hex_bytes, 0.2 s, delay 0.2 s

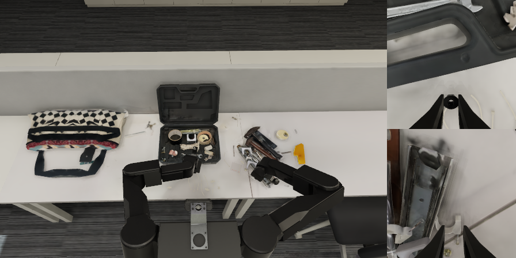R 368 1275 515, 0 100 2, -66 2 -75, 20. L 1 1271 559, 7 98 17, 97 -3 -23, 16. Camera 1306, 0 84 55, 100 -1 0

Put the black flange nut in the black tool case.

7FB800842800800800CC894C68472D7FB818826FFF
